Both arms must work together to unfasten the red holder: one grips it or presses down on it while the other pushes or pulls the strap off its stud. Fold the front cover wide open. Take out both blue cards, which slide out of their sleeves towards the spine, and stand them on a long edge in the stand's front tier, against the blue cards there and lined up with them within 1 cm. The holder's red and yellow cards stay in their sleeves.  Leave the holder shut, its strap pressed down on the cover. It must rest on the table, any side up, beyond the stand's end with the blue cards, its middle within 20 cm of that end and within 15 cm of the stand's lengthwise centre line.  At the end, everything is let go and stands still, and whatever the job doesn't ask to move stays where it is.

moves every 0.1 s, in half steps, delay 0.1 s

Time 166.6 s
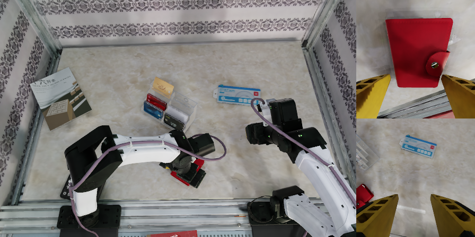C561 R559700352489582556598501518060 L495731325501600502584500445092

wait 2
L500498500500500500495
L500498500500500500495
L500498500500500500493
L500498500500500500493
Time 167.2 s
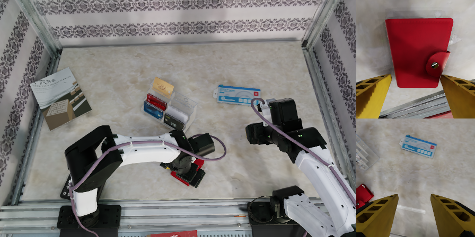C561 R559700352489582556598501518060 L495731325501600502584500445087

L500498500500500500493
L500498500500500500493
L500498500500500500493
L500498500500500500493
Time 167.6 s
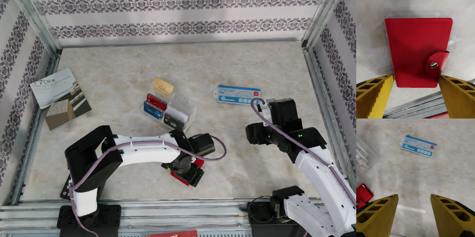C561 R559700352489582556598501518060 L495731325501600502584500445079

L500498500500500500493
L500498500500500500495
L500498500500500500506
hold
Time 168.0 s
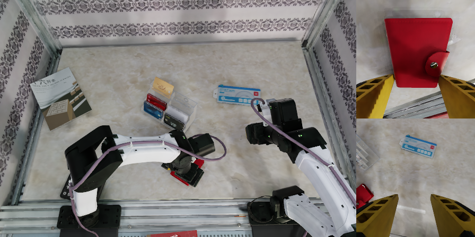C561 R559700352489582556598501518060 L495731325501600502584500445078

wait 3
L491480505
L482462510
L461450521
L439438530
L430432539
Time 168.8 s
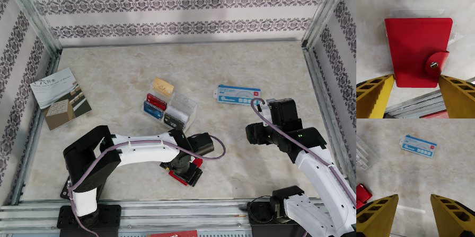C561 R559700352489582556598501518060 L493729326500600501584501445078

L418444539
L410460534498508502500
L409470530497510504500
L411472532498510502500
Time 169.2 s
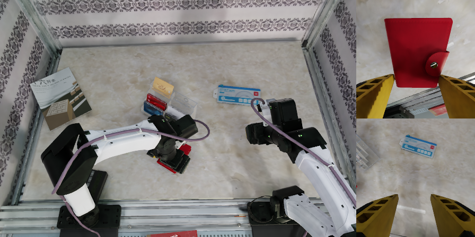C561 R559700352489582556598501518060 L483721334502600503585500448078

L414474535498510500500
L417474533498510500500
L418478535498510500500
L419480533498512500500
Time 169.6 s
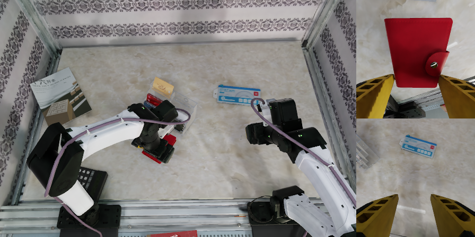C561 R559700352489582556598501518060 L470719342501600502586501448078

L421480531498512498500
L423482534498512498500
L422482536498512498500
L426482536498512498500
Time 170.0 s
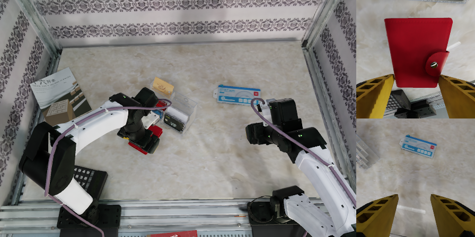C561 R559700352489582556598501518060 L458717349500600502586501448078

L429482543501512496500
L435480549501514496500
L442480556503514494500
L443484559501512494500
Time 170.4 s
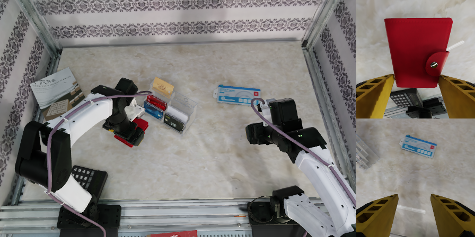C561 R559700352489582556598501518060 L445716357499600502585502448078

L443492559499512496500
L446492557499512496500
L449494562499512496500
L452494566499510494500
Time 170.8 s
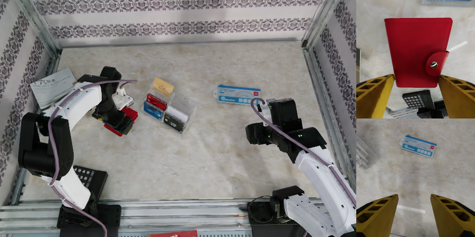C561 R559700352489582556598501518060 L436715365499600502585502447078

L454496566499510494500
L462502571499510494500
L472506573497510494500
L480508574497508494500
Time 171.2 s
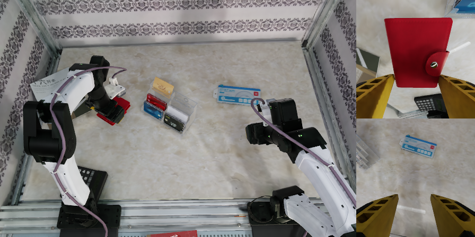C561 R559700352489582556598501518060 L427716379499600502584502446078

L498520570497506494500
L514528560497506494500
L525532552497506494500
L521524535497504494500
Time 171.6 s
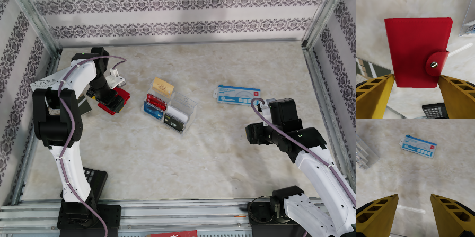C561 R559700352489582556598501518060 L426720391499600502583502445078

L525522524499504494500
L528522514499504492500
L528524514501502492500
L526522516501502492500
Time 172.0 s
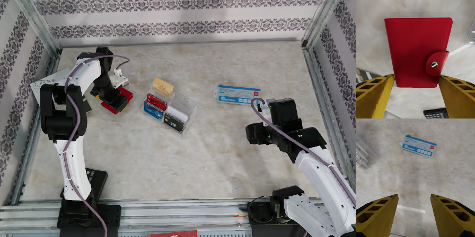C561 R559700352489582556598501518060 L427725394498600499583501444078

L520520519505500493500
L518518517505500493500
L514516516505500493500
L514522512505500493500
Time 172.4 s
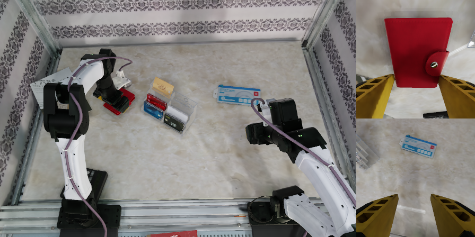C561 R559700352489582556598501518060 L428727395498600499582501443078

L513526508503500492500
L513530506501500492500
L514526502499500494500
L514522500499500494500
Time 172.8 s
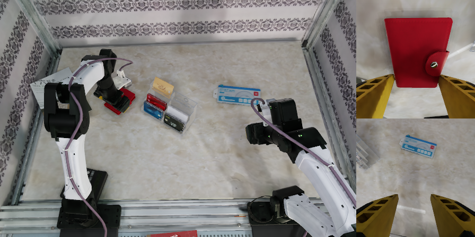C561 R559700352489582556598501518060 L429728396499600501582502443078

L512516500499500492500
L512514500501500492500
L512514500501500494500
L512514500499500494500
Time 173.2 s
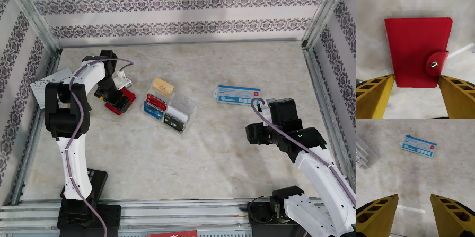C561 R559700352489582556598501518060 L429730396499600501582502443078

L510508499501500494500
L510506501
L506504501
L504502499
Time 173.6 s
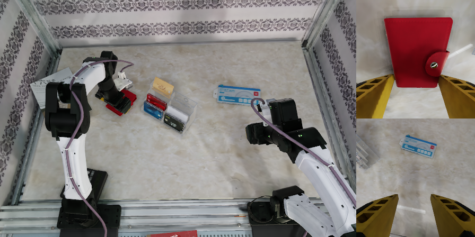C561 R559700352489582556598501518060 L430731396501600501583500444078

hold
hold
hold
hold
L500500498498500500516
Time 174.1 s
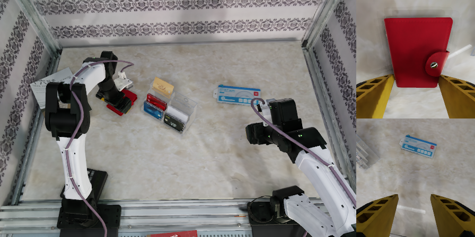C561 R559700352489582556598501518060 L430731396501600502583500444078

L500500498498500500516
L500500498498500500510
hold
hold
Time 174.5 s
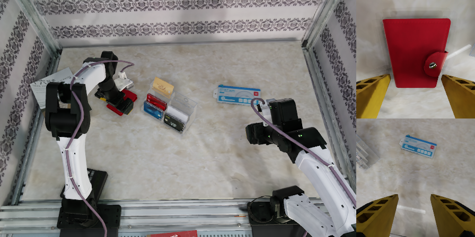C561 R559700352489582556598501518060 L431731396502600501582499443092

hold
L498470500
L498440500
L489410488511500493500
L481390477522500487500
L466386453531500480500
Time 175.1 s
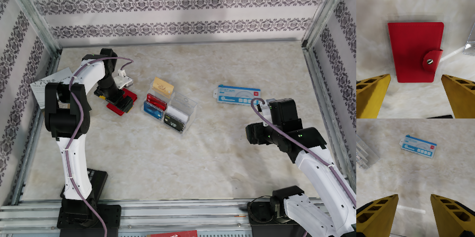C561 R559700352489582556598501518060 L431727395503600501582498443092

L453382449542500476500
L458410470539502481500
L473438494532504486500
L490460513527508492500
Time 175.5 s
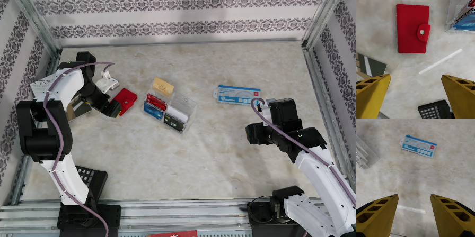C561 R559700352489582556598501518060 L424714384512599511584496446092

L495470509523508493500
L492466503521506495500
L487456506523504495500
L486458512523502497500
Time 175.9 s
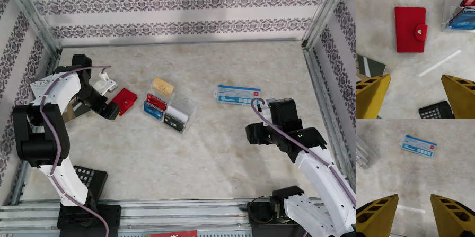C561 R559700352489582556598501518060 L424714382516598514583494444092

L490464515520502499500
L492468515518502501500
L492470513516502500500
L492468513516502500500
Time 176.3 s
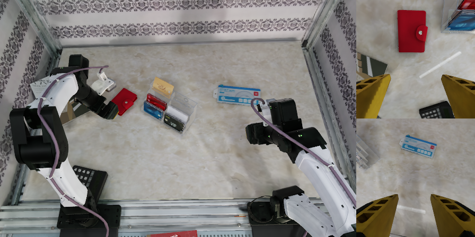C561 R559700352489582556598501518060 L424712382517597517583495444092

L492472511514502500500
L495482509510502501500
L497494506
hold
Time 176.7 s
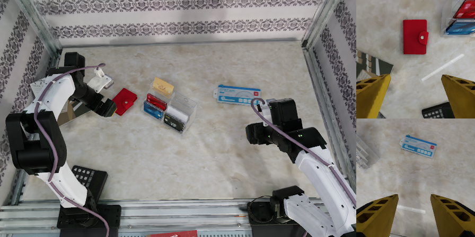C561 R559700352489582556598501518060 L423708384517596523582499443092

hold
hold
hold
hold
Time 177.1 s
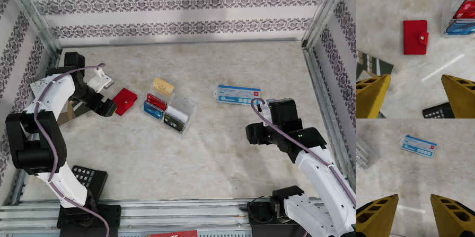C561 R559700352489582556598501518060 L423708384517596523582499443092

hold
hold
hold
hold
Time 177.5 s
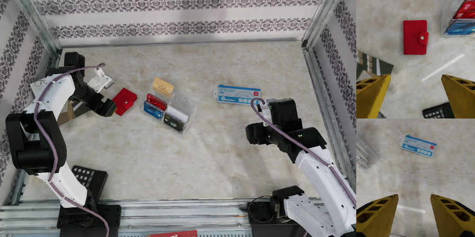C561 R559700352489582556598501518060 L423708384517596523582499443092

hold
hold
hold
hold
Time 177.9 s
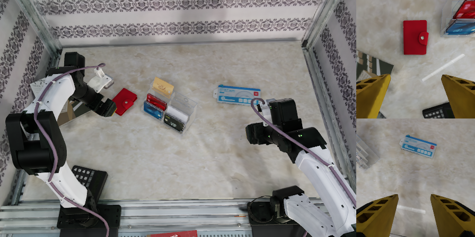C561 R559700352489582556598501518060 L423708384517596523582499443092

hold
hold
hold
hold
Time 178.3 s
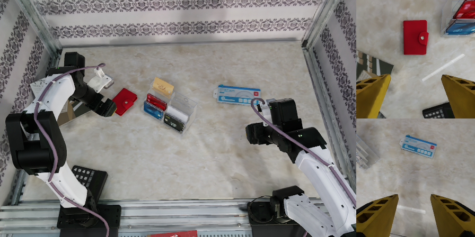C561 R559700352489582556598501518060 L423708384517596523582499443092

done
